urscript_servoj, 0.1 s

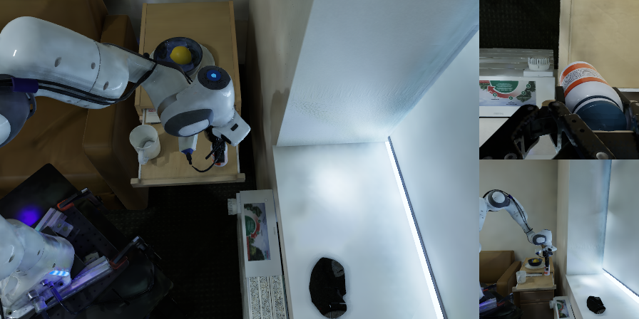R joints 1 20 -16 -127 11 146 21, 533 -145 135, 0 2 -100, 72 70 2, 50. Camera 193 -508 1052, 35 29 -89, 65 -76 1
servoj([0.0139, 0.3430, -0.2819, -2.2101, 0.1842, 2.5484, 0.3602])
rq_move(112)

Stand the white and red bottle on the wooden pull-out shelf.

servoj([0.1154, 0.3934, -0.2620, -2.1964, 0.1565, 2.5922, 0.5146])
rq_move(229)
